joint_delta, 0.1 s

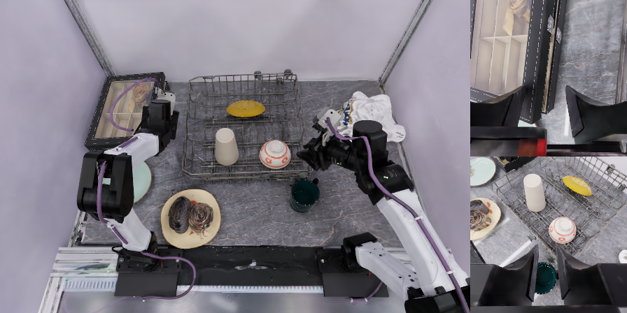R joints 15 50 50 -27 -30 -14, 248 -151 256, 61 70 -39, 75 -66 -1, 28. L joints -7 97 57 2 -25 9, 439 324 102, 75 32 -58, 10 -92 -38, 64. Camera -171 9 950, 50 4 -87, 1 -100 -4

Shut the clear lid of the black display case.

R500500500500500500501 L511511475526507475499
